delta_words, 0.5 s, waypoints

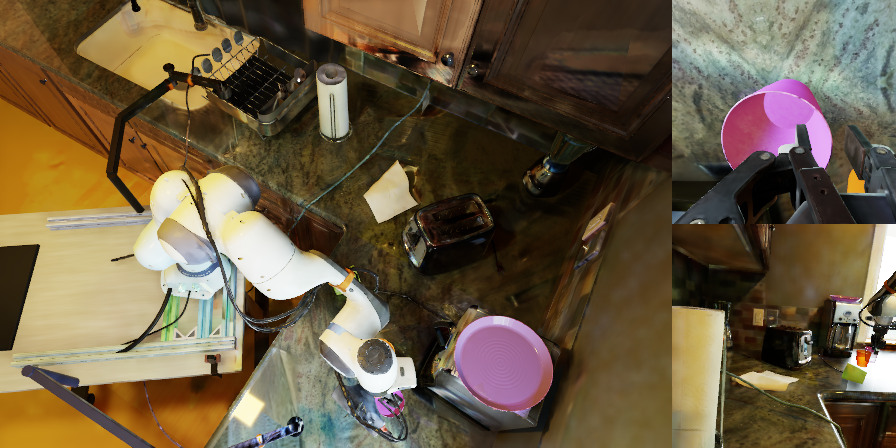R 104 1211 126, 10 99 -9, -75 13 65, 32. Camera 1287, -1 89 46, 100 1 0

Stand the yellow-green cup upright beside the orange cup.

R left 5 up 80 away 6 tipaway 0 open 50
